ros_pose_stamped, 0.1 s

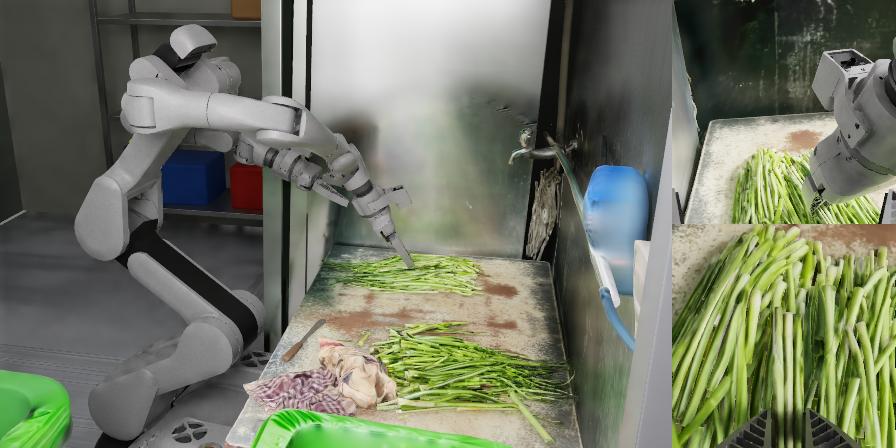R 523 221 49, 47 21 -86, 42 -91 0, 17. L 344 267 205, 94 2 -34, 1 -100 -2, 118. Camera 978 -1605 840, -32 88 -34, 94 34 0
right_pose: {position: {x: 0.5230, y: 0.2206, z: 0.0486}, orientation: {x: -0.941, y: -0.205, z: -0.263, w: 0.057}}
right_gripper: {position: 0.0166}
left_pose: {position: {x: 0.3436, y: 0.2671, z: 0.2051}, orientation: {x: -0.818, y: 0.000, z: -0.575, w: 0.010}}
left_gripper: {position: 0.1185}

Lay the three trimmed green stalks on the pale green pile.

right_pose: {position: {x: 0.5228, y: 0.2205, z: 0.0482}, orientation: {x: -0.941, y: -0.205, z: -0.262, w: 0.057}}
right_gripper: {position: 0.0309}
